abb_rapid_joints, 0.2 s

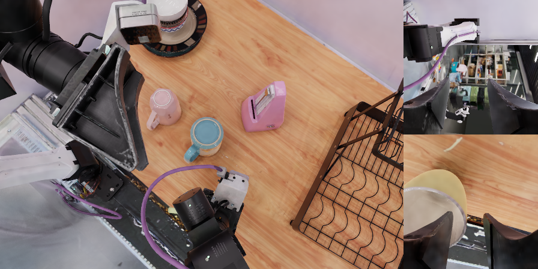R joints 70 87 63 -52 16 48, 121 -44 92, 34 11 -93, 35 -94 2, 36. L joints -17 59 88 -42 65 -71, 125 92 473, 14 -99 -11, -10 -12 99, 47. Camera 132 2 763, 19 17 -97, 65 -76 0
T_ROB_R: MoveAbsJ [70.2,87.2,63.0,-52.1,15.8,47.5], vmax, fine, tool0;
T_ROB_R: g_MoveTo 35.9;
T_ROB_L: MoveAbsJ [-16.7,59.1,87.5,-42.3,64.9,-70.6], vmax, fine, tool0;
T_ROB_L: g_MoveTo 47.1;

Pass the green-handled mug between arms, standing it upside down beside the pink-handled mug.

T_ROB_R: MoveAbsJ [70.0,88.2,63.4,-51.0,15.7,47.4], vmax, fine, tool0;
T_ROB_R: g_MoveTo 0.0;
T_ROB_L: MoveAbsJ [-16.7,58.5,87.6,-42.6,64.7,-70.5], vmax, fine, tool0;
